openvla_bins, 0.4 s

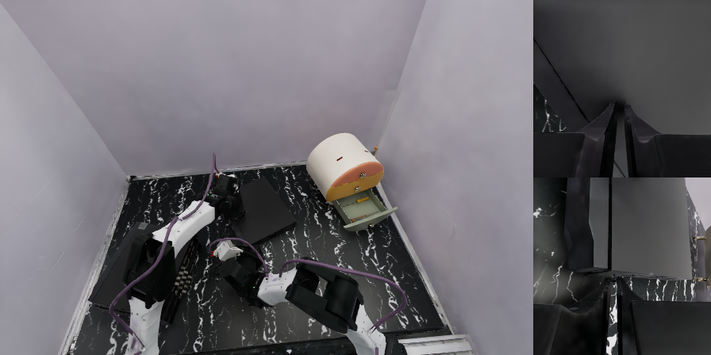R -43 252 895, -7 -49 87, 58 -73 -36, 4. L -92 137 956, 25 11 96, 94 -28 -21, 8. Camera 873, -3 -65 -76

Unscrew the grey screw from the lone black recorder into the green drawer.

127 130 127 143 147 108 0 128 128 128 128 128 128 24
